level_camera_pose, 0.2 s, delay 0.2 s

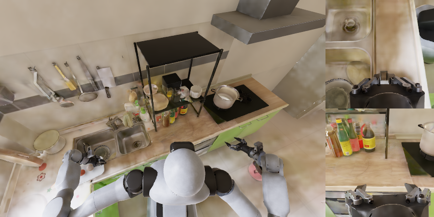R 509 935 433, -33 58 75, 92 -1 40, 90. L -512 1130 322, 34 93 12, 37 -1 -93, 18. Camera 1167, -1 78 63, 100 1 0
R627734358467558575592499540090 L372782331534593512537499407018

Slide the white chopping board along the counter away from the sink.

L374782331534593513537499407000
